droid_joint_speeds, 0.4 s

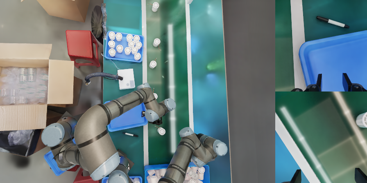R joints -108 -116 -107 -48 90 153, 506 -529 216, 0 0 -100, -17 99 0, 87. L joints -117 -129 -92 -77 83 117, 399 -162 163, -46 9 -88, -52 78 35, 37. Camera 377 51 1242, 12 -5 -99, 62 -78 12

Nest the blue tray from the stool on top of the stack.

[0.00, 0.00, 0.00, 0.00, 0.00, 0.00, 0.00, -0.25, 0.55, -0.60, 0.13, 0.06, 0.69, 0.59]
